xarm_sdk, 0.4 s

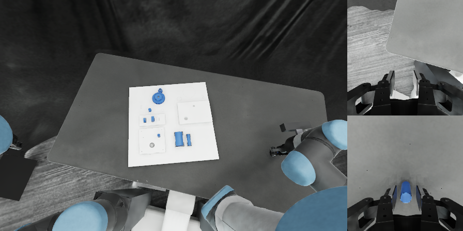R 341 -370 45, 1 0 -100, 26 -97 0, 30. L 164 506 268, 0 0 -100, 26 -96 0, 29. Camera 143 26 758, 37 7 -93, 18 -98 0
right.set_servo_cartesian([341.3, -370.0, 45.2, 180.0, -0.5, 14.9])
right.set_gripper_position(299)
left.set_servo_cartesian([163.9, 505.9, 267.9, -179.8, 0.2, 15.3])
left.set_gripper_position(289)

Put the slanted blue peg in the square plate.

right.set_servo_cartesian([341.6, -368.8, 38.5, 180.0, -0.3, 14.9])
right.set_gripper_position(302)
left.set_servo_cartesian([164.0, 505.9, 267.9, -179.7, 0.2, 15.3])
left.set_gripper_position(290)
